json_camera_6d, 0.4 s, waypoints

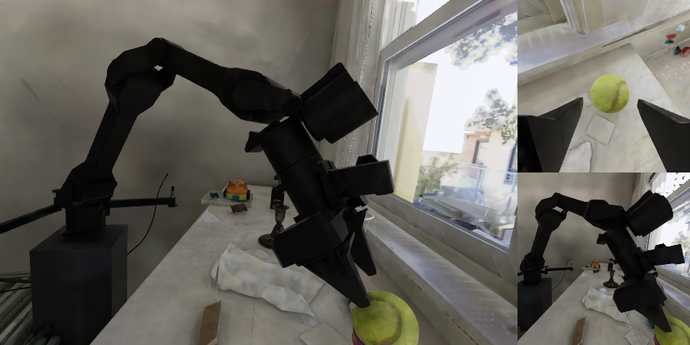R 115 117 278, 47 86 -19, -49 8 -87, 67. Camera 248, 8 -99 -14
{"arm": {"position": [0.115, 0.117, 0.278], "rotation": [0.733, -0.496, -0.465, -0.494, 0.082, -0.866], "gripper": 0.067}}

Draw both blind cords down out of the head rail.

{"arm": {"position": [0.113, 0.091, 0.275], "rotation": [0.733, -0.497, -0.465, -0.494, 0.082, -0.866], "gripper": 0.062}}
